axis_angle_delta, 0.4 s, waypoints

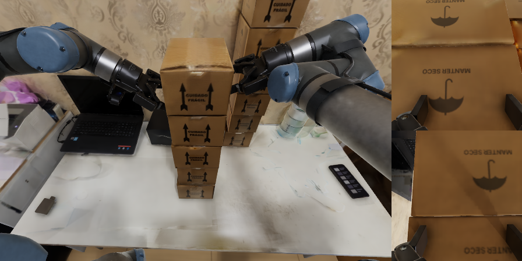R 458 -84 487, -2 90 -43, -100 -3 0, 88. L 450 66 428, 0 -82 -57, 100 0 0, 87. Camera 22 -21 745, 69 2 -72, 4 -100 0

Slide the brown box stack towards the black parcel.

right position: 0.2 -7.1 4.6; rotation: -0.77 -0.54 -0.34 1.0
left position: -4.1 6.2 4.6; rotation: 0.10 -0.64 0.76 0.6; gripper: 8.7
